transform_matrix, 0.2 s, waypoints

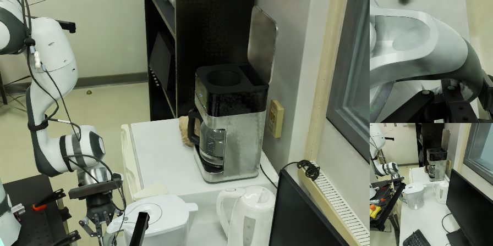R 290 -182 36, -3 -71 -71, -96 21 -16, 23. Camera 130 -1089 1005, 34 78 -53, 92 -40 0
matrix: -0.265 -0.964 -0.033 0.290 -0.676 0.210 -0.706 -0.182 0.687 -0.165 -0.707 0.036; gripper: 0.023

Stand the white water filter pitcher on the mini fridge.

matrix: -0.281 -0.958 -0.052 0.287 -0.656 0.231 -0.719 -0.187 0.701 -0.168 -0.694 0.069; gripper: 0.000
